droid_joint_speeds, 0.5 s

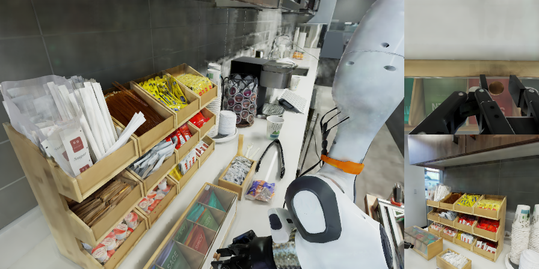R joints -2 27 38 -140 -132 133 147, 475 289 39, 76 4 -65, -6 100 0, 33. Camera 362 608 571, 42 -77 -48, -87 -49 3

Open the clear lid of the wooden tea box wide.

[0.01, 0.00, 0.00, 0.00, -0.01, -0.01, 0.01, 1.00]
